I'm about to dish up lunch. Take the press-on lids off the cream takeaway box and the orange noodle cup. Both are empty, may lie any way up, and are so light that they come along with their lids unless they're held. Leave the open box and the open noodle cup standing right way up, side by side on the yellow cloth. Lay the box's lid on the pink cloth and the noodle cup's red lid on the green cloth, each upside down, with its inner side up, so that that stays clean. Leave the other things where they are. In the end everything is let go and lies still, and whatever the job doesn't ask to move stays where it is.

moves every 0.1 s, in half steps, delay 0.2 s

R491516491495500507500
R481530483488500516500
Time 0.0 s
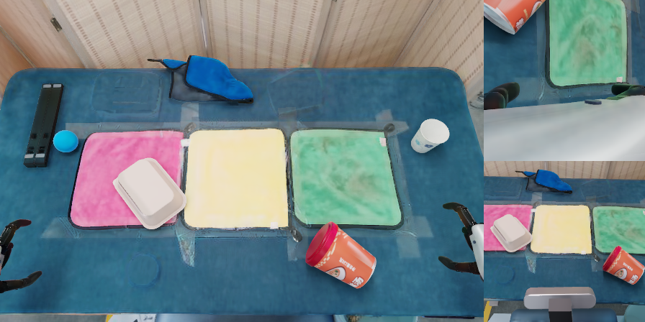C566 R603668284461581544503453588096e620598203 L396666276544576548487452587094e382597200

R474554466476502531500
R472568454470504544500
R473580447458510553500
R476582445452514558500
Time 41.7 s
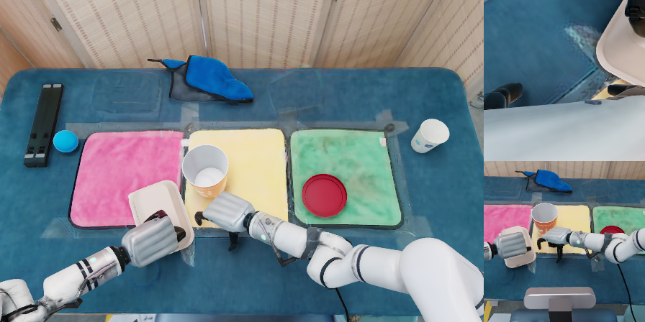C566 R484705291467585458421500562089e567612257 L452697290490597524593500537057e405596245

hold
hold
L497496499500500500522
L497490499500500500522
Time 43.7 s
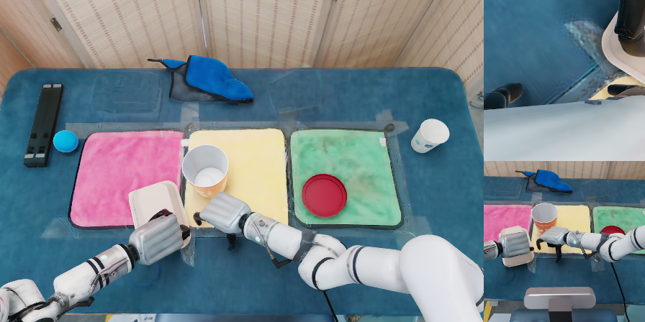C566 R483705291474589462422504562089e565610258 L452698290482596520590508542088e407593247

R496498497 L500504500504504491460
R497498499 L499502498503502496460
L500502500500500500460
L499502498500500500460
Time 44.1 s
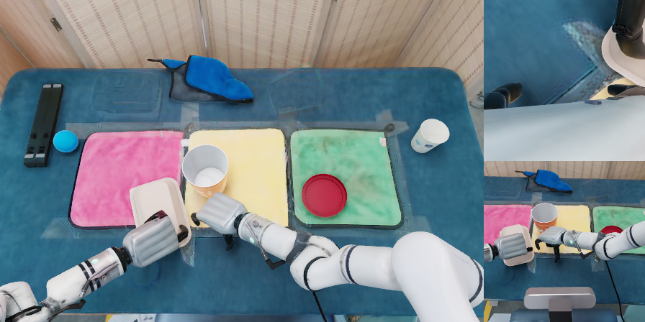C566 R483705291477590462422506562089e563608259 L452699290490597524592500539087e405598245

L499502498500500500460
hold
hold
hold
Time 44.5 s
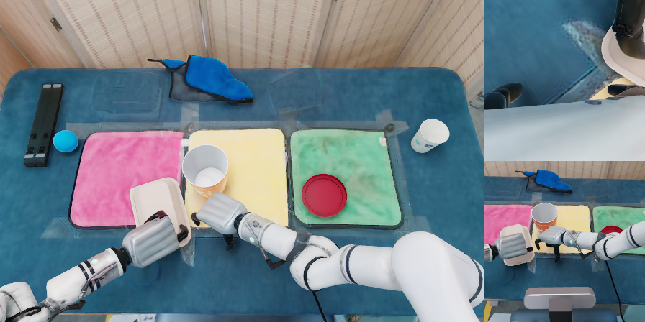C566 R483705291477590463422506562089e563608259 L452699290490597524592500540087e405598245

hold
R495500498
R487502498
R484502495
R485502494
R486502496
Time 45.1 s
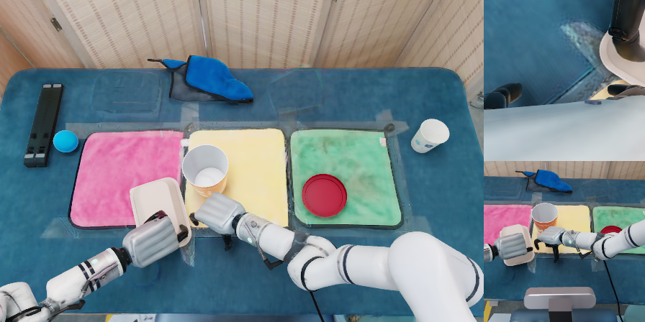C566 R481705291477590463422506562090e561608260 L452699290490597524592500540087e405598245

R486502496
R485502497
R485502497
R486502496
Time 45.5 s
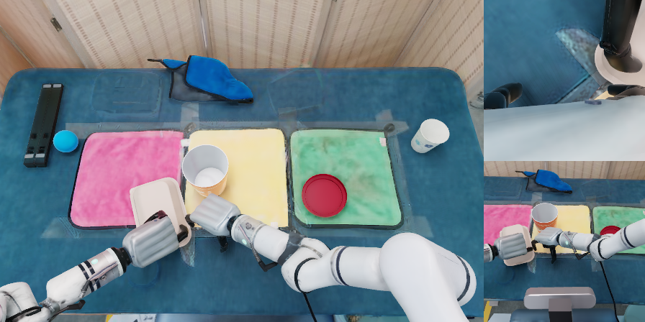C566 R478705290477590463422506562090e559608260 L452699290490597524592500540087e405598245

R492504498
R495506498
R497506499
R499504498
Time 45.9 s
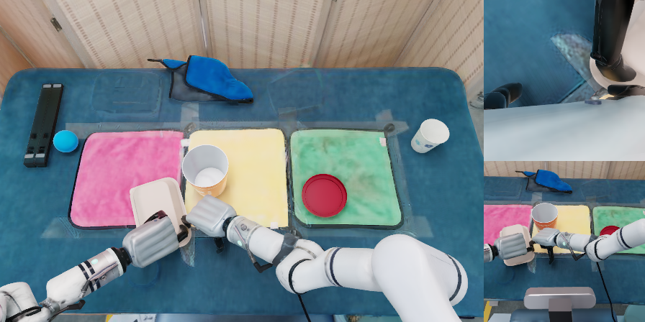C566 R477706290477590463422506562090e557609259 L452699290490597524592500540087e405598245

R500504500
R500506500
R500506500
R499504498
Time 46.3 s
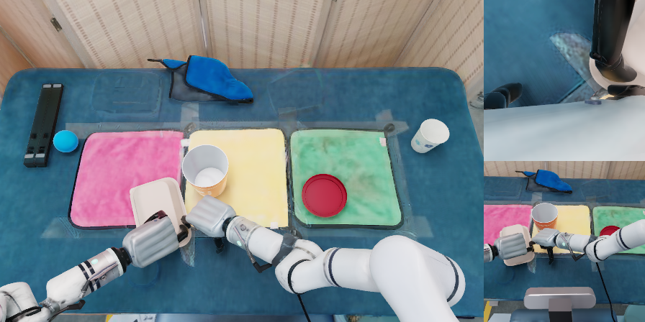C566 R477707290478590463422506562090e557610259 L452699290490597524592500540087e405598245

R500504500
R500504500
R500504500
R499504498
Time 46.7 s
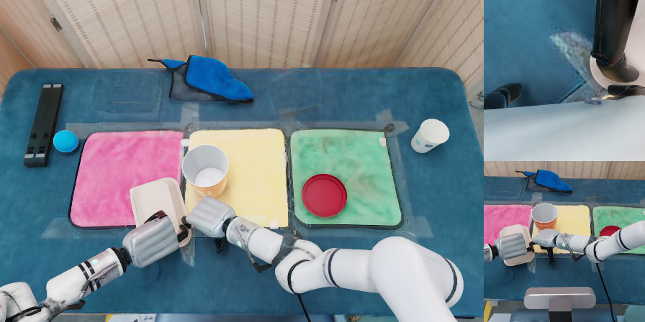C566 R477708290478590463422506562090e557610259 L452699290490597524592500540087e405598245

R499506498
R500500500
R500500500
hold
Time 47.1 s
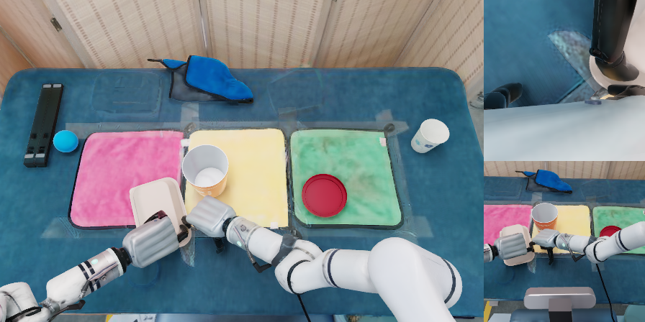C566 R476708290477590463422506562090e557611259 L452699290490597524592500540087e405598245

hold
hold
R504498500
R510498501
R513500502
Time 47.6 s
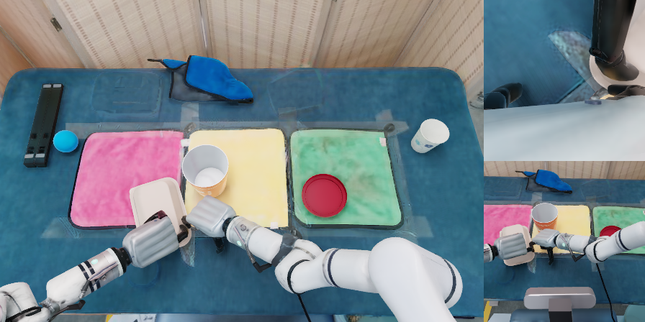C566 R477708290477590463422506562090e558611259 L452699290490597524592500540087e405598245

R514502504
R513502502
R508506502
R504510503
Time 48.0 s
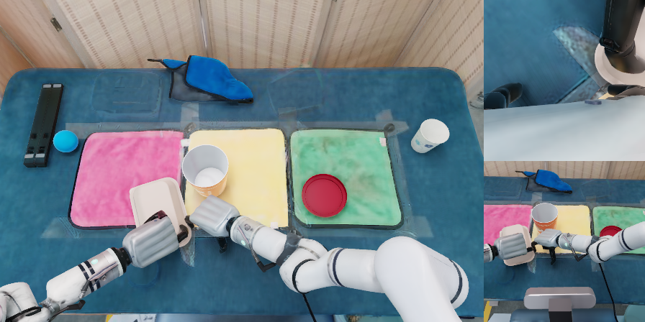C566 R479708290477590463422506562090e559611259 L452699290490597524592500540087e405598245

R498508501
R497502499
R495500498
R493498499
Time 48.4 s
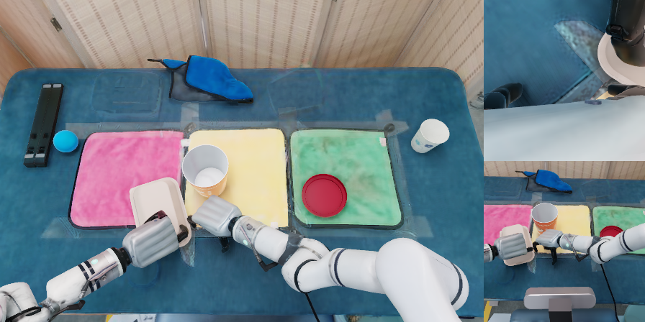C566 R480709290477590463422506562090e560612258 L452699290490597524592500540087e405598245

R492498498
R493498499
R495500498
R495500498
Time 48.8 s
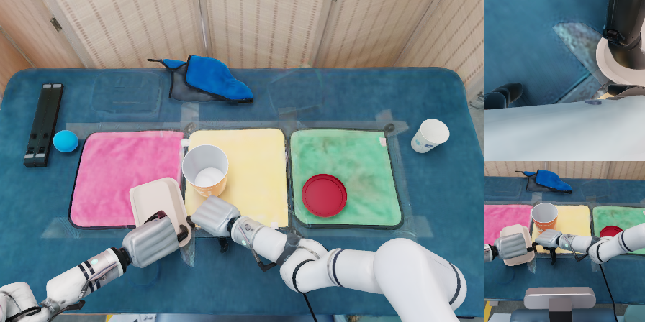C566 R479709290477590462422506562090e559612258 L452699290490597524592500540087e405598245

R492498498
R492498498
R500500500
hold
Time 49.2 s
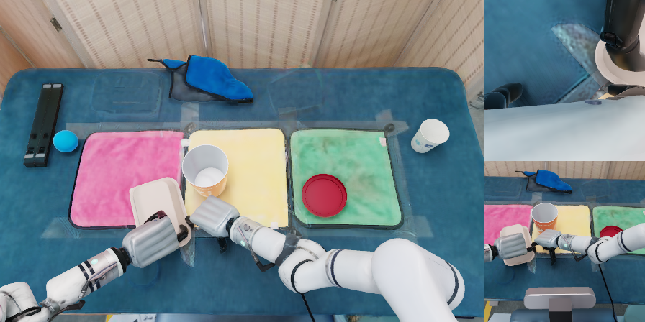C566 R478709290478590463422506562090e559612258 L452699290490597524592500540087e405598245

hold
hold
hold
R497498499 L502498499
